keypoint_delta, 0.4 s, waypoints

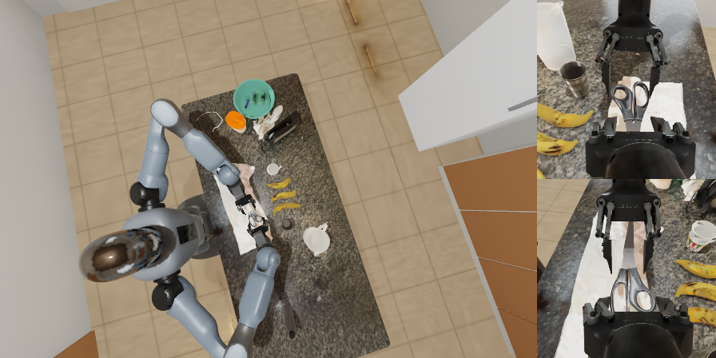R -73 1177 -81, -24 84 49, 90 0 43, 74. L -104 1171 -36, 27 76 -59, -89 -4 -45, 56. Camera 1329, 0 99 13, 100 0 0

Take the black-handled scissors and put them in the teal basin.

R500500500537500518464500483 L502506495541502520466499482
